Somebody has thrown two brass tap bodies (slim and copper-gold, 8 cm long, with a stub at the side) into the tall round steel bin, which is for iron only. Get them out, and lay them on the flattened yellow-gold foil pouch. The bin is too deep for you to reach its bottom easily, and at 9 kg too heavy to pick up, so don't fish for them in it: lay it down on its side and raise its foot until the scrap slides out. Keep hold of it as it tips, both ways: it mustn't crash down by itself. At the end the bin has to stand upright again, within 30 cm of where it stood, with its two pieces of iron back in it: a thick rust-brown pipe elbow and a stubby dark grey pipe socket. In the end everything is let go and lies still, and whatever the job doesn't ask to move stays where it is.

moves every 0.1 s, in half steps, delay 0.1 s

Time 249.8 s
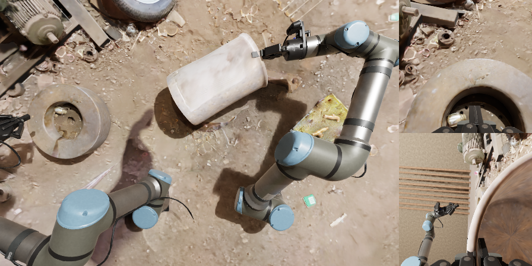C595 R542701308401508489508600504007 L322699249535581547582498442000

R475474487504500492493
R473474487504500492493
R473474487504500492493
R473474485504500492494
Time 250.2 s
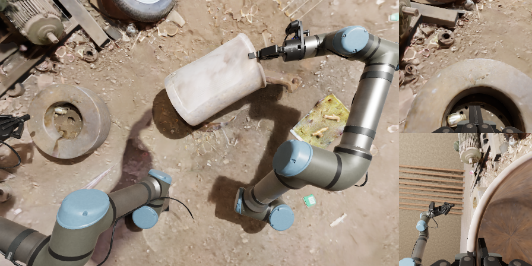C595 R538697306402514490514599507007 L322699249535581547582498442000

R473474485502500492493
R477478487502500494493
R475480487502500494493
R500500500500500500493
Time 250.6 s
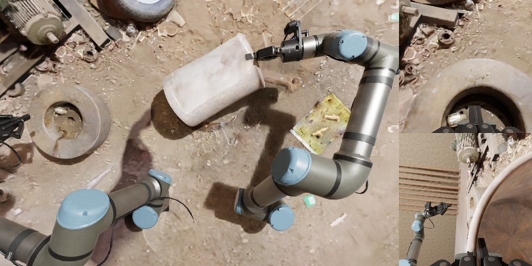C595 R536695305402517490516598508007 L322699249535581547582498442000

R500500500
R525522515
R516512509
R519514511
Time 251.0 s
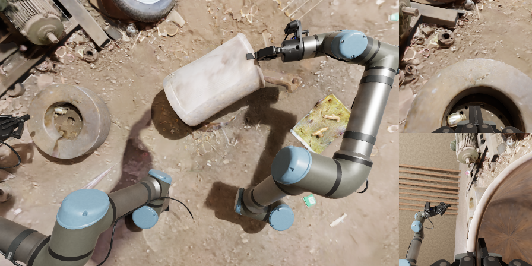C595 R537696306402517490516598508007 L322699249535581547582498442000

R519514511
R519512511
R521510511
R519506511
